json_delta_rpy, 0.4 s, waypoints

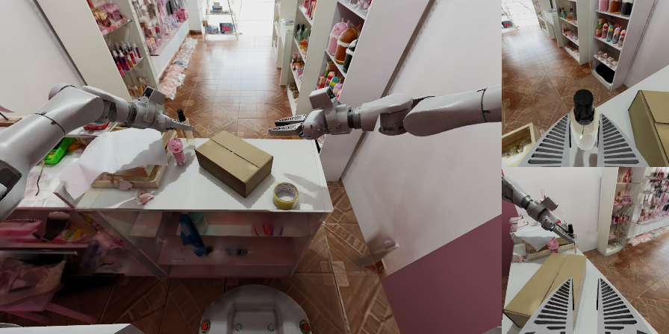R 634 -59 200, 44 78 -45, 87 -49 0, 42. L 752 301 117, 63 -41 -66, -54 -84 1, 48. Base. Head 0 48. Camera 61 27 624, 67 0 -74, 1 -100 0

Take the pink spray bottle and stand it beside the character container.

{"right": {"position": {"x": 0.1, "y": -0.1, "z": 0.0}, "rotation": {"roll": 0.1, "pitch": -0.1, "yaw": 0.0}}, "left": {"position": {"x": -0.2, "y": 0.0, "z": -12.2}, "rotation": {"roll": 0.3, "pitch": 0.1, "yaw": 0.0}, "grip": 0.33}, "head": {"pan": 0.0, "tilt": -0.1}}
